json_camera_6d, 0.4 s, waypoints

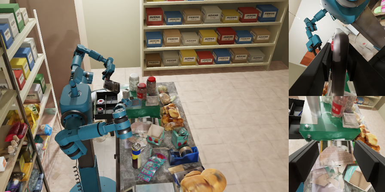R -77 67 2024, 16 10 98, 98 -13 -15, 52. L -312 -130 2247, 1 69 -72, -59 59 56, 18. Camera 1530, 0 -81 -58
{"right": {"position": [-0.077, 0.067, 2.024], "rotation": [-0.115, -0.986, 0.117, 0.980, -0.132, -0.151], "gripper": 0.052}, "left": {"position": [-0.312, -0.130, 2.247], "rotation": [-0.808, -0.420, -0.414, -0.589, 0.586, 0.557], "gripper": 0.018}}

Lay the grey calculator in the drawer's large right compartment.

{"right": {"position": [-0.077, 0.067, 2.024], "rotation": [-0.114, -0.986, 0.118, 0.980, -0.132, -0.152], "gripper": 0.052}, "left": {"position": [-0.356, -0.006, 2.310], "rotation": [-0.877, -0.315, -0.362, -0.480, 0.584, 0.655], "gripper": 0.000}}
